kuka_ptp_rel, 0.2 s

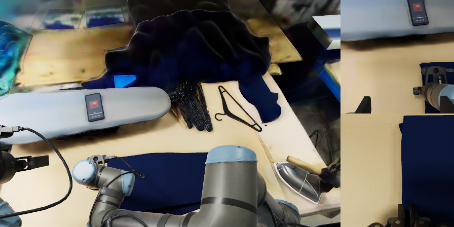R joints -22 -126 -89 -52 82 69, 415 257 37, 18 -1 -98, -2 -100 1, 9. L joints -46 -55 -109 -86 71 41, 379 378 430, 48 -2 -88, -2 -100 1, 87. Camera 77 26 1013, 57 -9 -82, -16 -99 0

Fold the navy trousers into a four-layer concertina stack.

R: PTP_REL {A1 -0.19, A2 1.11, A3 0.29, A4 -1.17, A5 0.42, A6 -0.16}
R: GRIP(0.0)
L: GRIP(87.5)
